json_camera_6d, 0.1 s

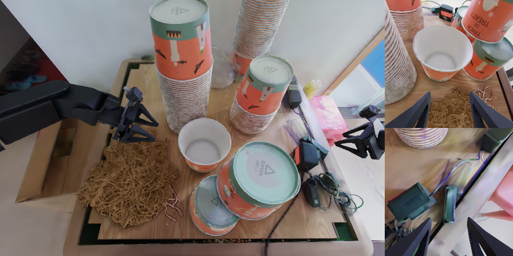R 486 37 550, -35 5 93, 78 -54 32, 49. L -112 9 483, 82 39 42, -1 74 -67, 52. Base. Camera 609, 0 -52 -85
{"right": {"position": [0.486, 0.037, 0.550], "rotation": [-0.520, -0.842, -0.146, 0.779, -0.537, 0.324], "gripper": 0.049}, "left": {"position": [-0.112, 0.009, 0.483], "rotation": [0.574, -0.548, -0.609, -0.006, 0.740, -0.673], "gripper": 0.052}, "base": [0.000, 0.000, 0.000]}

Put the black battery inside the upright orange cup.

{"right": {"position": [0.488, 0.037, 0.551], "rotation": [-0.517, -0.843, -0.147, 0.783, -0.535, 0.317], "gripper": 0.049}, "left": {"position": [-0.112, 0.009, 0.483], "rotation": [0.574, -0.549, -0.607, -0.006, 0.739, -0.674], "gripper": 0.053}, "base": [0.000, 0.000, 0.000]}
